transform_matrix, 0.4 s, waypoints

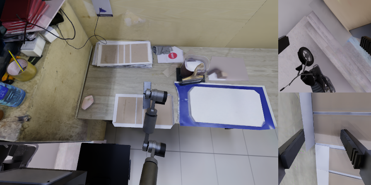R 512 -386 22, 29 -1 -96, -96 1 -29, 45. L 339 477 339, 31 0 -95, -63 -74 -21, 92. Camera 216 -367 886, 35 4 -94, 4 -100 -2
right matrix: -0.008 -0.958 0.285 0.512 -1.000 0.007 -0.007 -0.386 0.004 -0.285 -0.958 0.022; gripper: 0.045
left matrix: 0.706 -0.635 0.314 0.339 -0.669 -0.744 0.001 0.477 0.232 -0.211 -0.950 0.339; gripper: 0.092

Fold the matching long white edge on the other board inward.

right matrix: -0.008 -0.951 0.308 0.503 -1.000 0.006 -0.005 -0.387 0.003 -0.308 -0.952 0.019; gripper: 0.031
left matrix: 0.707 -0.634 0.314 0.339 -0.668 -0.744 0.002 0.477 0.232 -0.211 -0.950 0.339
